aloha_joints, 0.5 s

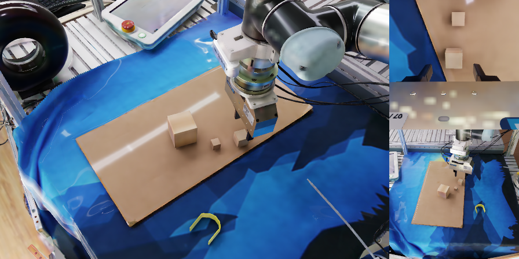R joints -17 -95 117 -113 -89 -87, 435 -16 76, 1 0 -100, 94 -35 0, 61. Camera 131 391 712, 46 -39 -80, -64 -77 1
[-0.299, -1.662, 2.045, -1.968, -1.562, -1.516, 0.55]

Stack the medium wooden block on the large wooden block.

[-0.299, -1.613, 2.119, -2.091, -1.562, -1.516, 0.54]
